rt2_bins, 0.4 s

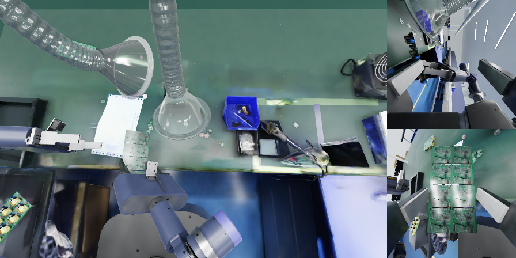R 436 -2 125, 53 54 -65, 0 -77 -64, 78. L 481 99 219, 0 -100 0, -1 0 100, 90. Camera 410 -187 686, 23 4 -97, 3 -100 -4

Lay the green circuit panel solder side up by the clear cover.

0 131 117 115 86 128 128 150 128 129 129 129 127 128 3
